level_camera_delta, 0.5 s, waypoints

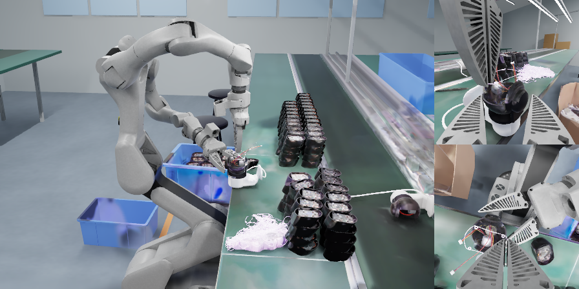R 82 635 1687, 0 100 4, -16 -4 99, 4. L 67 696 1652, 56 24 -79, -82 0 -58, 97. Camera 776, 0 34 94, 100 0 0

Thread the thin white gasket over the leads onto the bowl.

R489518496498493510496 L500500500500500500517
